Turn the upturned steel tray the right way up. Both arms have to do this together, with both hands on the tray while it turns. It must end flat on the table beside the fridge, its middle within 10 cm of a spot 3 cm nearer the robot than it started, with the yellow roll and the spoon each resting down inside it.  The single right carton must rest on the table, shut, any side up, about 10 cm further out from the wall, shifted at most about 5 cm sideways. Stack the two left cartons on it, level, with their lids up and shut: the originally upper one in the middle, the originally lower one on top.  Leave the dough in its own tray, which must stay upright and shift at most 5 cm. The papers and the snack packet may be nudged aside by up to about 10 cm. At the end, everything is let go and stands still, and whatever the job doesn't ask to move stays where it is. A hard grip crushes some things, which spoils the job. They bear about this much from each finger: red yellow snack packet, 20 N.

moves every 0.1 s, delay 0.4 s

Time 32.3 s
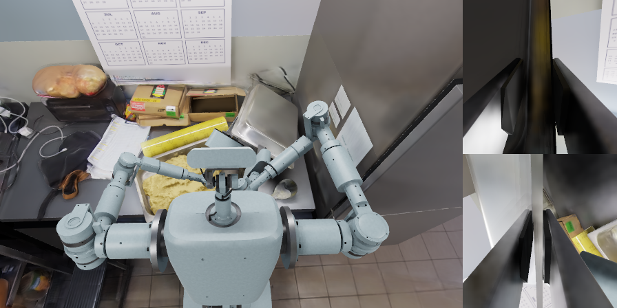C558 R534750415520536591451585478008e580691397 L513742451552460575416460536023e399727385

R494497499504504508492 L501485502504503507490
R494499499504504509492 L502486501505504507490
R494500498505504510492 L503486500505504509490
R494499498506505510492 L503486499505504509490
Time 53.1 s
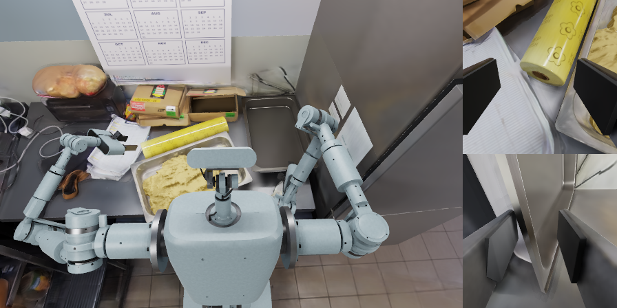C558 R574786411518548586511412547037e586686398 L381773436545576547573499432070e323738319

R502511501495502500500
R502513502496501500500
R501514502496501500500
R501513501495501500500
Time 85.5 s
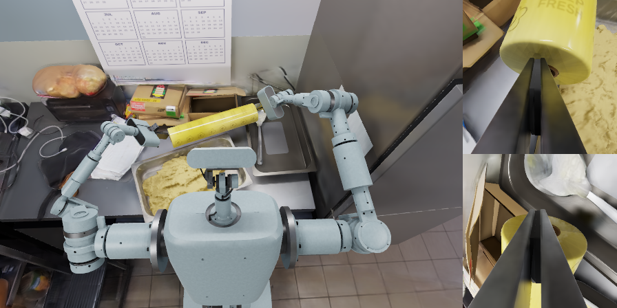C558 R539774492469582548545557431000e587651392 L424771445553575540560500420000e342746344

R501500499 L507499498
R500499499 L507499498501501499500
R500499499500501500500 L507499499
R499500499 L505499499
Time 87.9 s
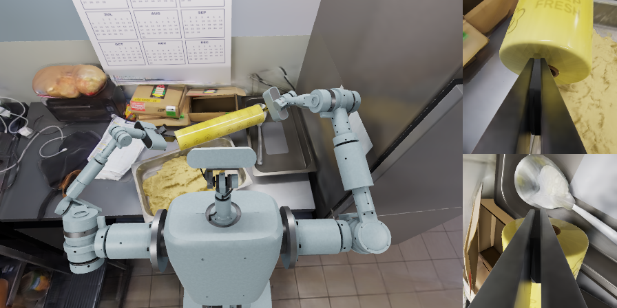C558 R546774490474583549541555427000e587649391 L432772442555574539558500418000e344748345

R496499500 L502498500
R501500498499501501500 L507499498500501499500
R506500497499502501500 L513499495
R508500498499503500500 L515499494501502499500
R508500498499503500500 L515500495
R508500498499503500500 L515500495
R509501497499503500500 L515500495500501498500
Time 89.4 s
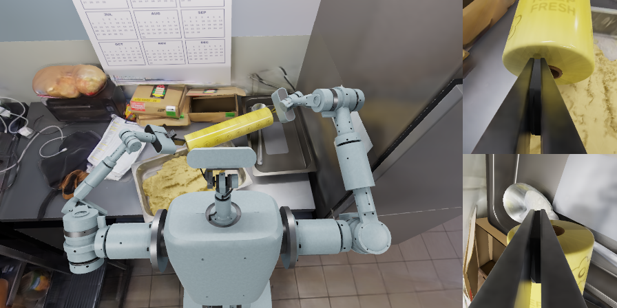C558 R559775488481586548533551421000e589646390 L446774437558573538554500416000e349752346

R509500498499504500500 L515500495501501499500
R509501498499504500500 L515499495501501498500
R503500499 L510500496
R499504500 L503505498
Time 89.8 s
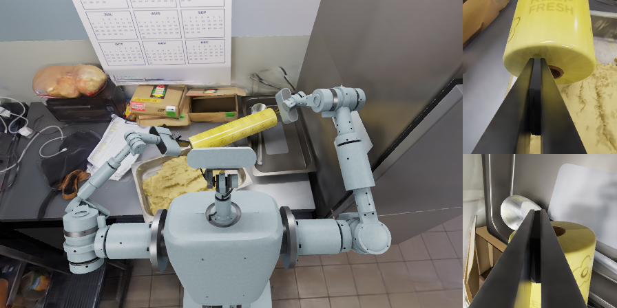C558 R564776487484587547529550419000e589645389 L452774435559572536552500415000e352753347

R498509501 L500510499
R498510500 L500510499
R503505502 L499508498
R508502505 L498507498
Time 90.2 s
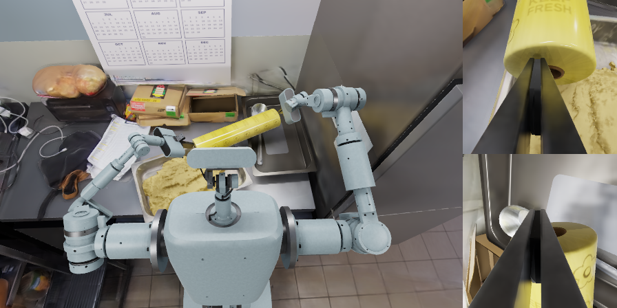C558 R567776487486587547527549417000e589645389 L455775434560571536551500414000e353754346

R505501504 L499505499
R502495501
R501488499500501500500
R502486499
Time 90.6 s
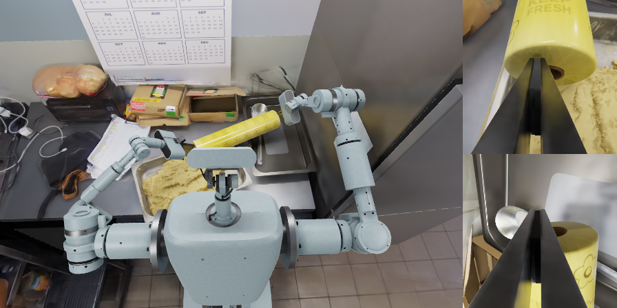C558 R567779488485587547526550417000e590647390 L456778433562570537551500414000e353756344

R502486499500501500500
R501486499
R501485499500502500500
R501490499
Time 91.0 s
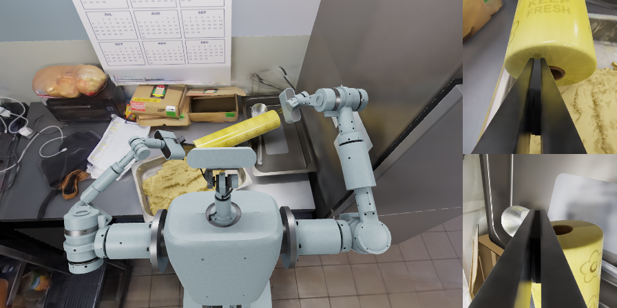C558 R567776489485586548525550417000e591646390 L456778433562569537551500414000e353756344

R500492499 L505500502
R498491499500501500500 L510500505
R498491499 L513500506
R498491499 L513500506
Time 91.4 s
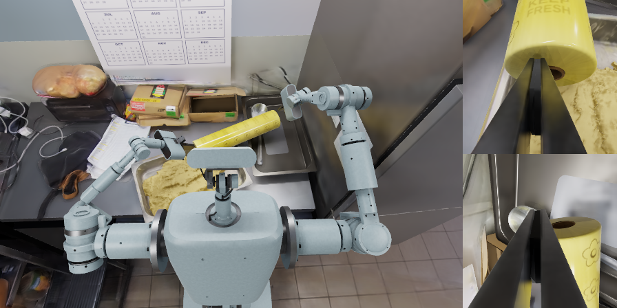C558 R568769488485586548523550417000e591641387 L456778433562569537551500414000e354756344

R498491499500501500500 L513500506
R498491499500502500500 L513499506
R497491499 L513499506
R498491499500501500500 L513499506
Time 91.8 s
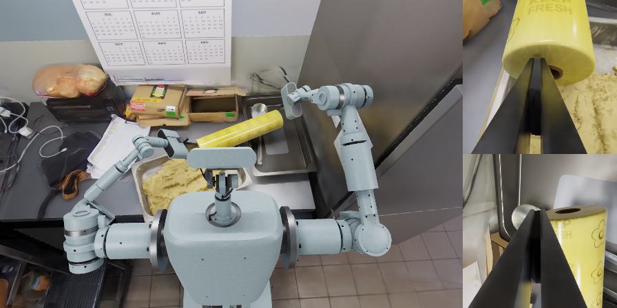C558 R567766488486587548522550416000e590638386 L460778436562569537551500414000e357756347

R499495500 L507499503
R496497500 L507499503
R494495499500501500500 L511499506
R493495499 L513498506
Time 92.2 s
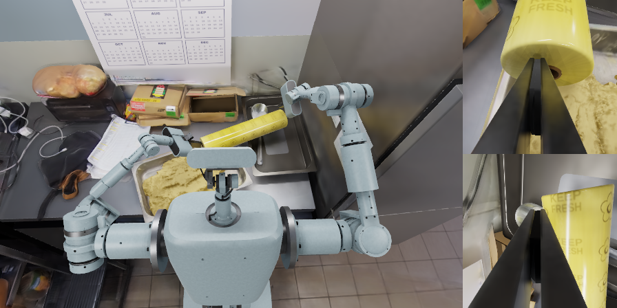C558 R566762487487587548520550416000e589636384 L466778438562570537551500414000e361756350

R493494499501501500500 L513497506
R493494499 L513498506
R493495499500501499500e500498498 L513498506
R494495499e500498498 L513498506
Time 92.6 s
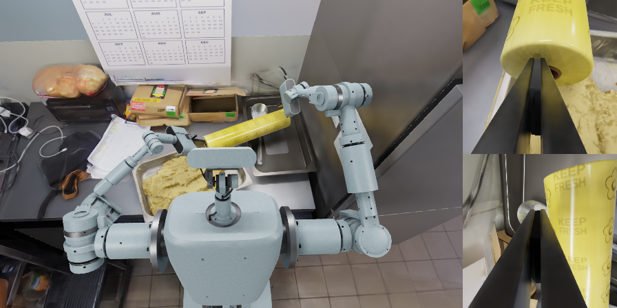C558 R564760487487587548519550416000e587635383 L470778440562569537551500414000e364756353

R492495498500501500500 L513497506
R496497499 L507498504
R495498500 L507498503
R493498499 L511496505
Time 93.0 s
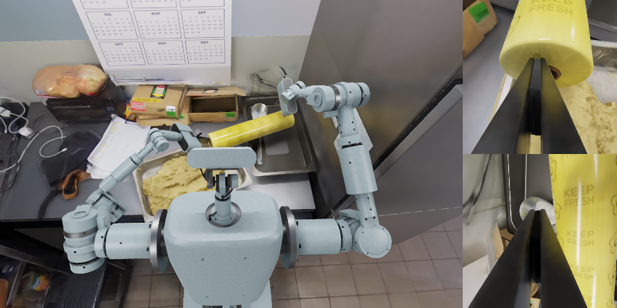C558 R561758486489586549518550416000e585633382 L474777443562569537551500414000e368755356

R492498499500501500500 L512495506
R492498499 L512495506
R492498499500501500500e498499499 L512495506
R494499499 L511496505
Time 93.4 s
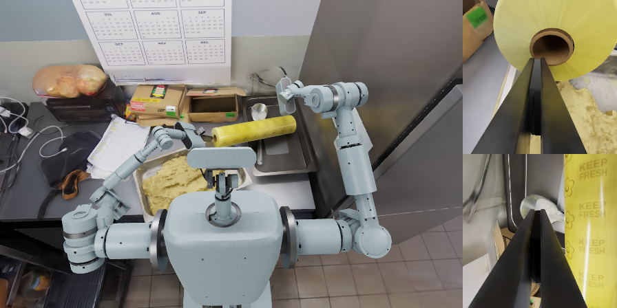C558 R559757486489586549517550415000e583632381 L479776445562569536551499414000e372754359

R494499499 L510496505
R495499499500501500500 L509496505
R495499499 L508497504
R497499499 L505498502
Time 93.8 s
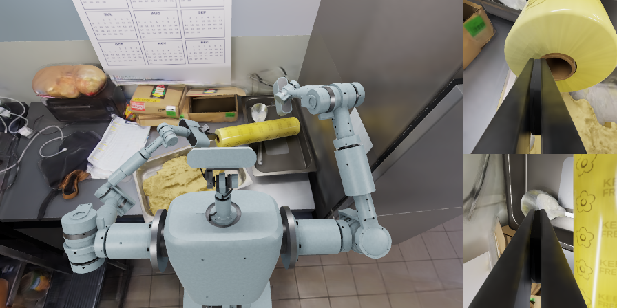C558 R555756485490586549515550415000e580632381 L484774447562569536551500414000e376753363

R490488500 L497484498
R482478500 L491469496
R487486500e502495497 L494479499
R496495501e505499500 L499494501
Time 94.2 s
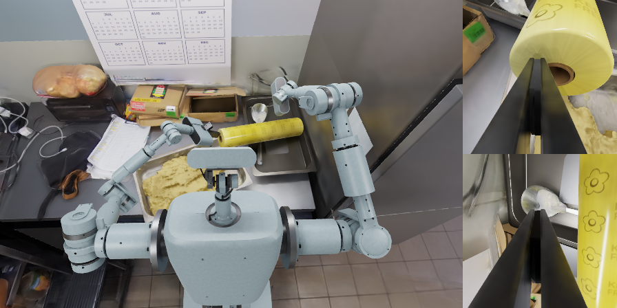C558 R554756485490586549515550415000e579631380 L487774449562570537551500414000e379751365

hold
hold
hold
L499503503500502501500e501498502
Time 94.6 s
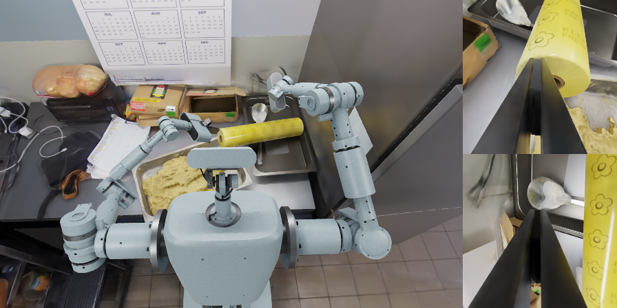C558 R548750485490586550515551415000e578629378 L486765448563569537551500414000e378749367

L496509511500505502500e502496505
L492514519499508501500e504494507
L489516524499509500500e505492508
L491514523500509499500e506492509
L493510519500507499500e505493508
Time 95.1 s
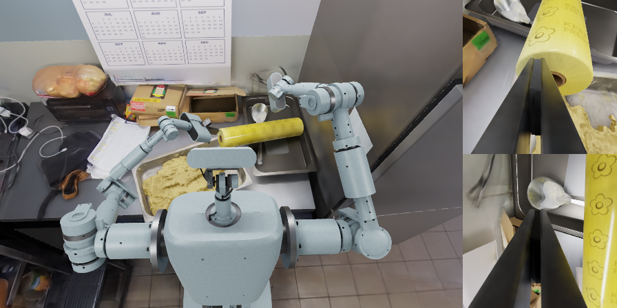C558 R548750485490586550515551415000e578629378 L484768450562570534547501412000e378748368

L495505512500504499500e503495505
L498501505e501498502
hold
hold
